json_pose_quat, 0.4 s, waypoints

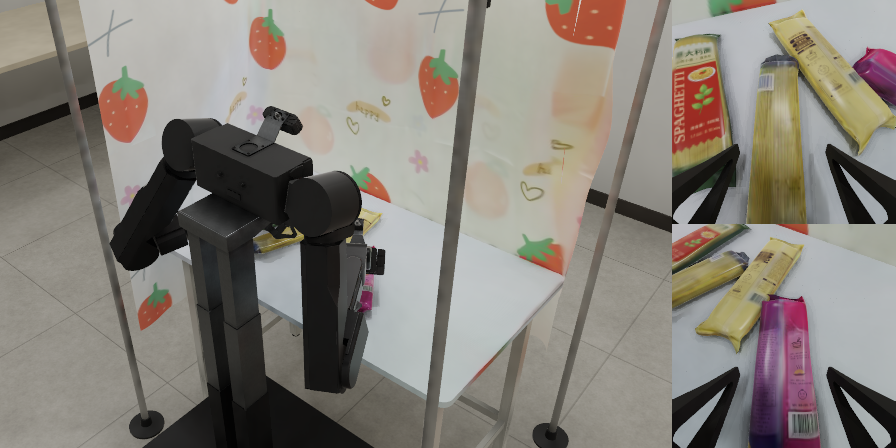R 281 -77 66, 59 40 -70, 57 -82 0, 98. L 293 204 58, 64 -23 -74, -33 -95 1, 98. Camera -909 -1002 1225, 63 53 -56, 64 -76 0
{"right": {"position": [0.281, -0.077, 0.066], "rotation": [0.113, -0.881, -0.274, -0.369], "gripper": 0.098}, "left": {"position": [0.293, 0.204, 0.058], "rotation": [0.064, 0.919, -0.152, 0.358], "gripper": 0.098}}

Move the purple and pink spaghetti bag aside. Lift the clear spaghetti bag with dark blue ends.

{"right": {"position": [0.279, -0.079, 0.048], "rotation": [0.105, -0.892, -0.277, -0.341], "gripper": 0.100}, "left": {"position": [0.334, 0.189, 0.046], "rotation": [0.061, 0.926, -0.152, 0.340], "gripper": 0.099}}
